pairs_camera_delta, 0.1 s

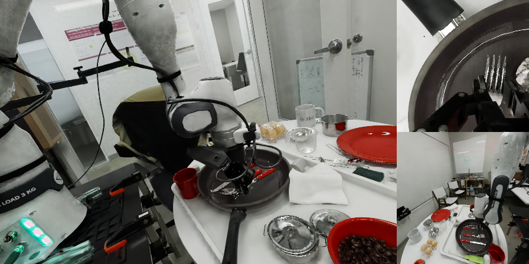R 131 175 595, 28 91 32, -54 -13 83, 24. Camera 450, -28 -90 -34

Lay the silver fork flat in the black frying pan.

position x=+4 y=+7 z=+8 rotation rx=+1.7 ry=+1.0 rz=+0.3 grip=-24
